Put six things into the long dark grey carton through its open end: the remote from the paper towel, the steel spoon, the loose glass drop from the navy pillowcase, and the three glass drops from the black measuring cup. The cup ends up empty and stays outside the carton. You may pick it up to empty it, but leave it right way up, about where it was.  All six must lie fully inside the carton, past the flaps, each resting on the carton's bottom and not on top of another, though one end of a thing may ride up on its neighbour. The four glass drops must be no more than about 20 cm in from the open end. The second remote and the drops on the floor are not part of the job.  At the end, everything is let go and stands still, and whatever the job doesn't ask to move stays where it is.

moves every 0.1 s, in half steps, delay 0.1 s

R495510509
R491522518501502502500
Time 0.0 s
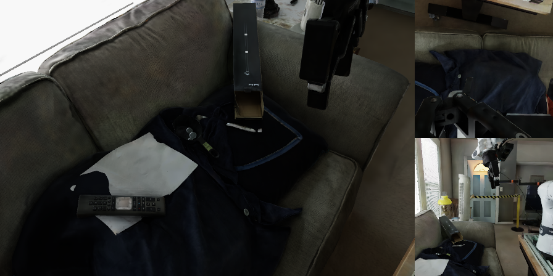C548 R540566327510597480444489418088e628487268

R474552544502506506500
R462578567503510510500
R451610594503516513500
R442630612501518514500
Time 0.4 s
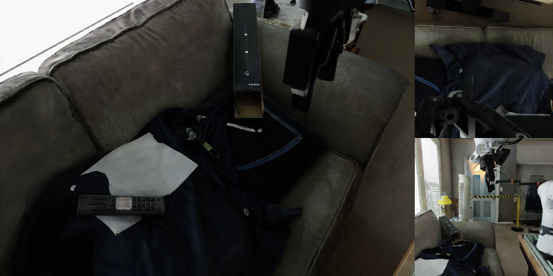C548 R536572333506598482442489419088e624486271

R435642620501518514500
R431646621500518516500
R428646623500518516500
R426644625500518516500
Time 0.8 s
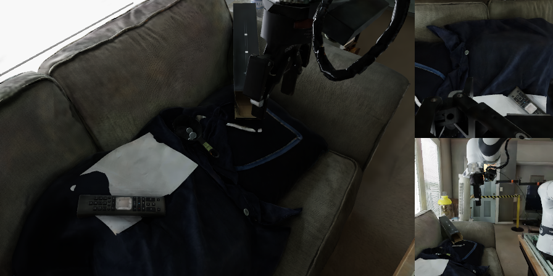C548 R527595351496599484434486426088e610485284

R430630619501516514500
R431618615501514514500
R444588592502510512500
R456562572500506510500
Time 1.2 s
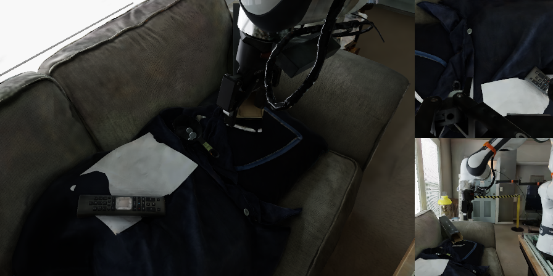C548 R519614365489598486429482431088e595487297

R469530548501504507500
R478508530
R485496520
R490492513
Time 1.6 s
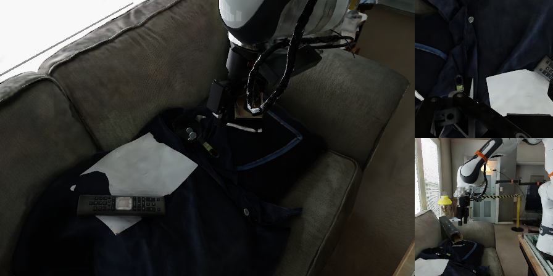C548 R516619370487598486428481433088e589489303

R492492512
R495494509
R498498507
hold
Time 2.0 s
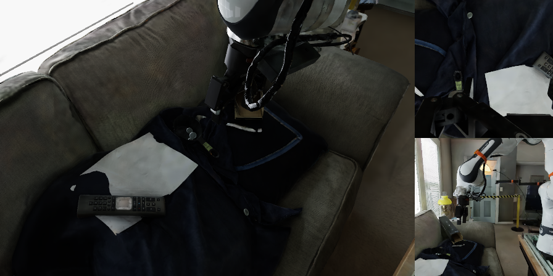C548 R515618371485598487429480433088e589489303

hold
hold
hold
hold
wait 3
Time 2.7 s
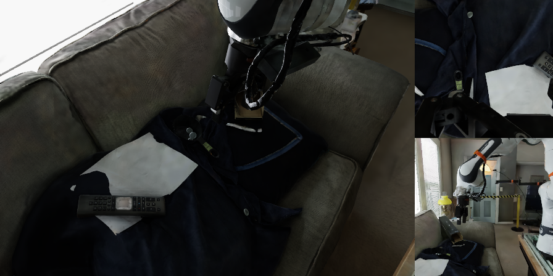C548 R515618371485598487429480433088e589489304

hold
R503508510504504499500
R508516522507508499500
R520540553520522499485
R533560579530536499485
R549586605540550498471
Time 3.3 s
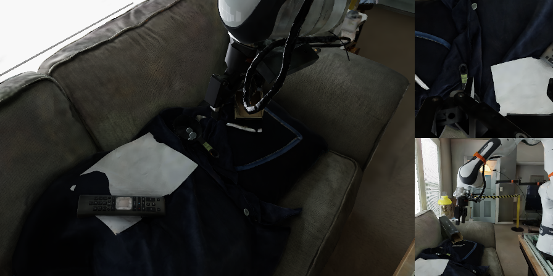C548 R515621379483598496424484437076e586491306

R559602620547558498482
R561610628553562498470
R556614632554564500477
R549614633554564500472
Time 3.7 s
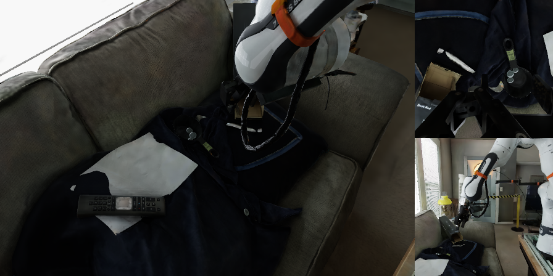C548 R525636399486596526408497461045e576498312

R544614637555564501482
R536612639554558500470
R529612644552554501477
R518610633541542500487
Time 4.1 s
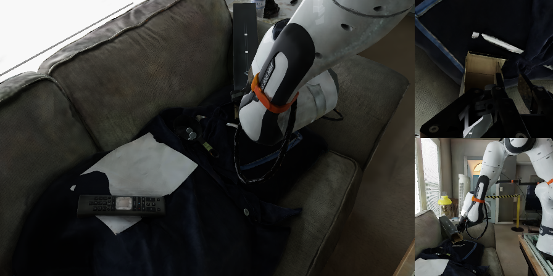C548 R534651417498586551400503492015e556516317

R510608620534530501500
R500594595521518501500
R497576575514510501500
R492552553508504504500
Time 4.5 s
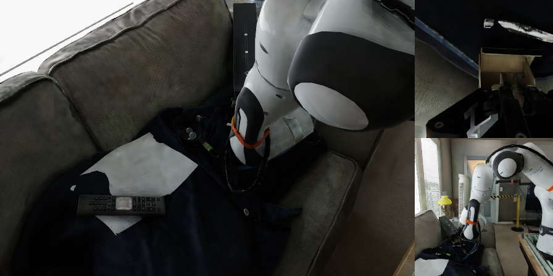C548 R537666431506579562400505504012e542537320

R492530538504504505500
R493514523502504506500
R492504512499504506500
R491502505
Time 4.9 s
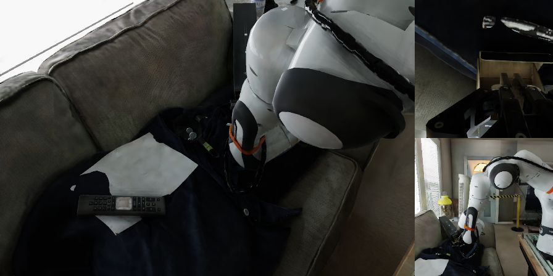C548 R537670435507577563400505504012e541545322

R493502501
R494502499
R496504498
R497504497
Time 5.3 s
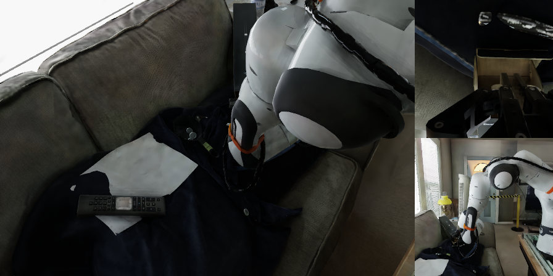C548 R536670436506577564400504505012e541545323

R497504497
R499504496
hold
hold
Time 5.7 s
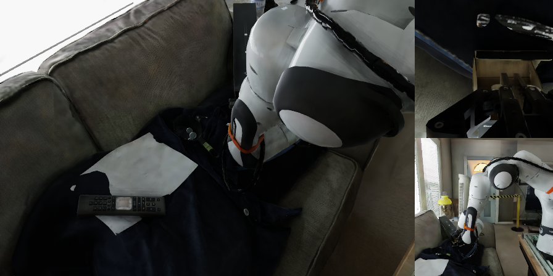C548 R536670435506577563400503506012e541545323

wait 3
R504498499
R512496498
R529496497500498500507
R546496496500498500507
R557494494502498499513
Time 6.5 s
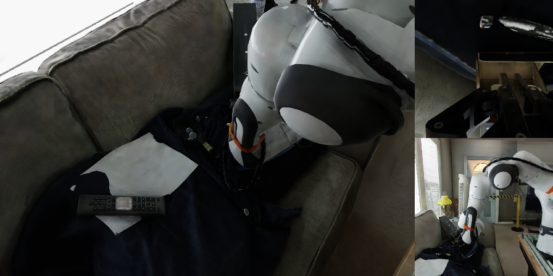C548 R538671436507578562400503507019e542545325

R563488492502496499507
R548486489502496499506
R533486486
R499486486502494499500
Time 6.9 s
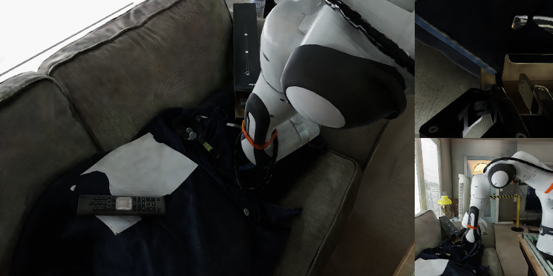C548 R546672436507578562400503508026e545544328

R472488484502494499500
R443490484502494499500
R423494485502494499500
R419496489
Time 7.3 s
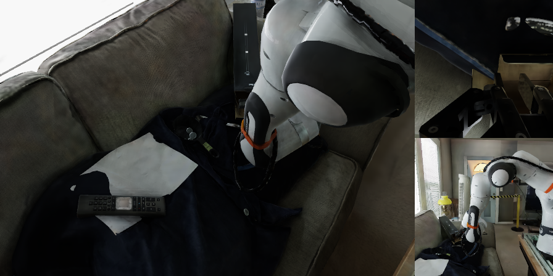C548 R540671435505578562400502506026e544543326

R424498495
R438498504505500496500
R451502509506502495500
R465504513506502495500
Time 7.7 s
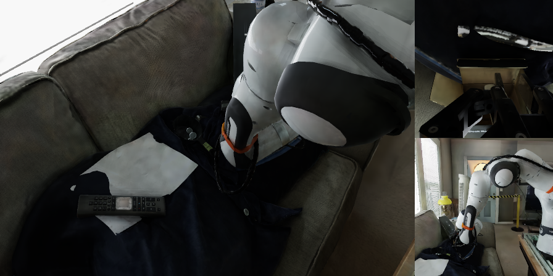C548 R528671432504580560400502504026e540544321

R473504514509502495500
R483502514507500496500
R489500514507500496500
R494498515507500496500
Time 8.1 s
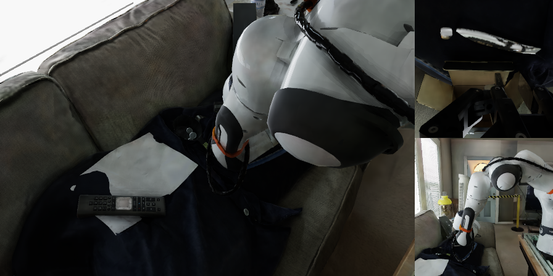C548 R525672432505580560400503505026e538547318

R497496515507502496500
R499496514509502498500
R497496513507502499500
R498496510506500498500
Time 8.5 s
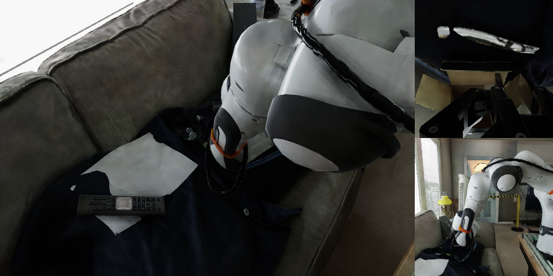C548 R525672433506579561400503505026e538548318

R499498508
R499498506
hold
hold
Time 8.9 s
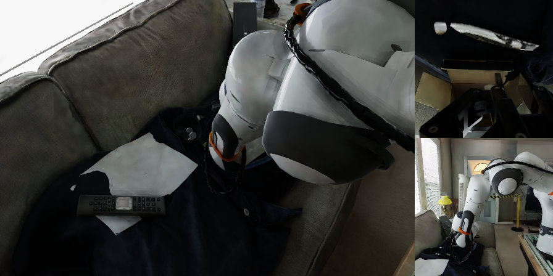C548 R524672434506577563400504505026e537550316

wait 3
R502500496
R502500496
R502500496
R502500496
R502500496
R502500496
R502500496
R502500496
R502500496
R502500496
R502500496
hold
hold
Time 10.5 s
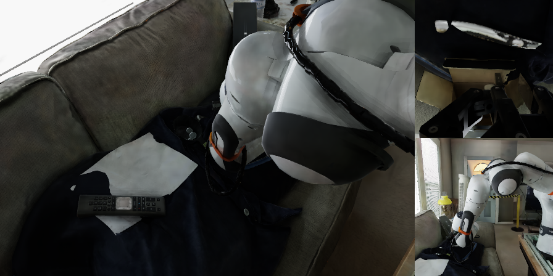C548 R525671435507577563400504505026e537550316

hold
hold
hold
hold
hold
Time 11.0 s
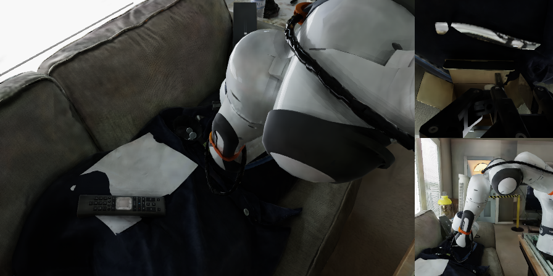C548 R525671434506578563400504506026e537550316

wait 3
R499492496
R499484493
R497462477
R494442461500496500500
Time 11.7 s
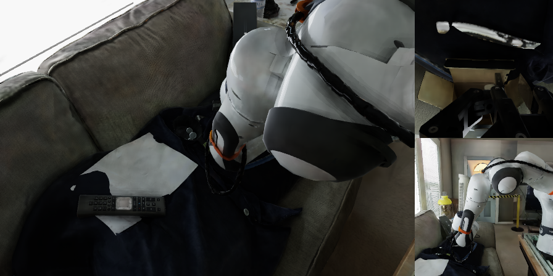C548 R525670434506578563400503505026e537547316

R485430435495484497500
R479424417491472495500
R468432397482454491508
R462444384477442491508
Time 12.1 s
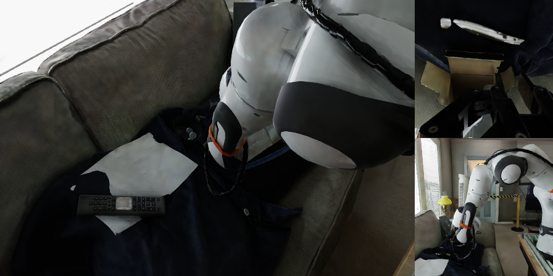C548 R521662425501580560400506494027e541536314

R456452376474432490512
R457456378472428491505
R457458378472424491510
R459460376474424493506
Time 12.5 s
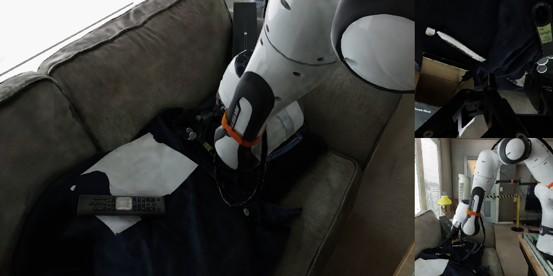C548 R513658409488587547408508462040e551521317

R460468375475424495511
R462478374475424495506
R460492375479424496511
R460502378482424497506
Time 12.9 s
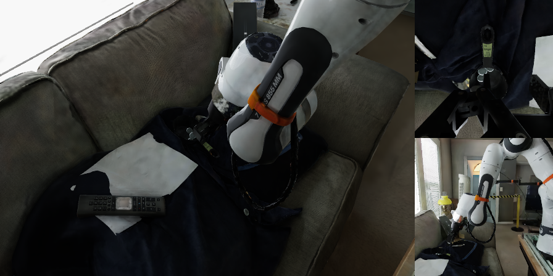C548 R501651388472592526435502424052e569509325

R454516377484424500511
R447526375485424504505
R440530376488424507511
R436538377488424510505
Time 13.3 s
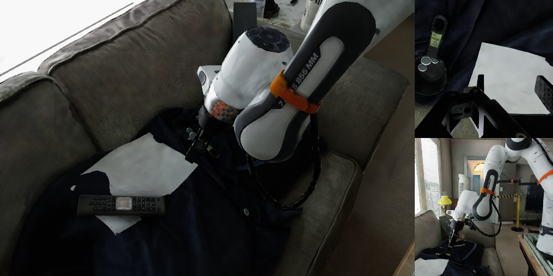C548 R493649370464593508472498404063e581508333

R436542387488430510512
R437542397488436510508
R447540425489452509506
R456536449491468508500
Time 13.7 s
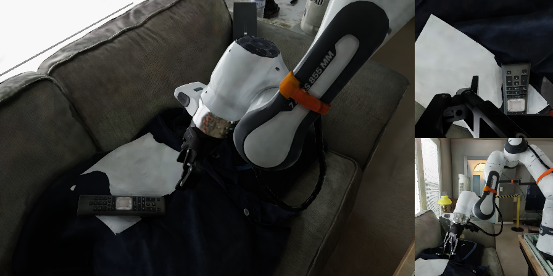C548 R485650354460591492509496400075e586512340

R472536472491484505500
R482534484491494502500
R489532493490500500500
R492530496490504498500
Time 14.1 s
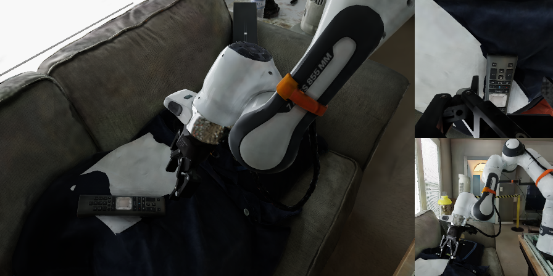C548 R482650351458590489518496402075e588516344

R493530495490504498500
R493526495492504499500
R493520495494504499500
R497514497
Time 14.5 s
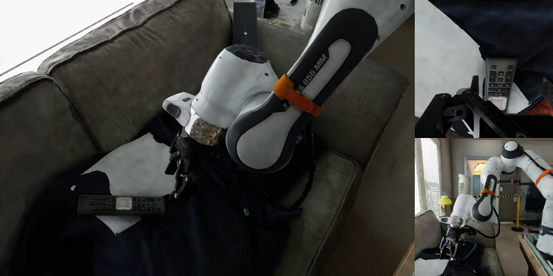C548 R482653350458590486518493402075e588518346

R500506500
R503500503
R504498505
R505498503
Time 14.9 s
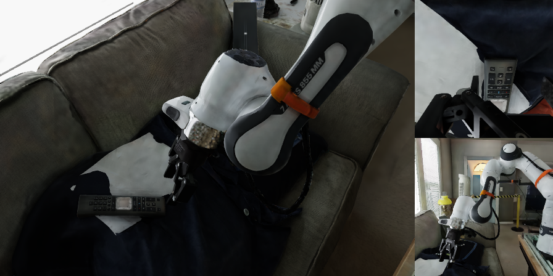C548 R481654350458589485516491402075e587520347

R504498502
R504498502
R503496500
R503496500
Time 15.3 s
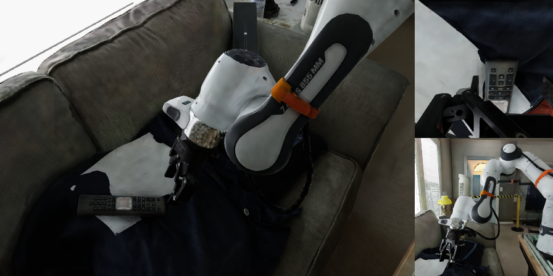C548 R481655350458590485516491402075e587520347

R503494500
R503496500
R504498499
R503500497
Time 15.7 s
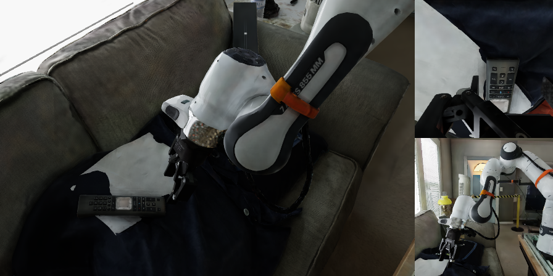C548 R481654351459590486516492402075e587519346

R505500496
R503500495
hold
hold
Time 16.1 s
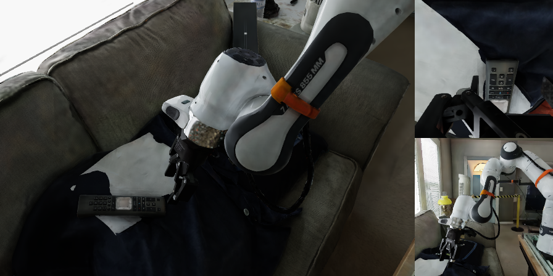C548 R482654350459590486516492402075e587519346

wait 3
R496506501
R492514499
R482534497
R471554493
R458572490497500503500
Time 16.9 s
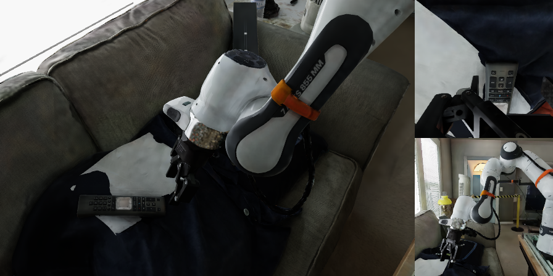C548 R482656350460590487516493402075e585520346

R447584489495500504500
R447580492495500507500
R452574495495502507500
R462558498497502505500
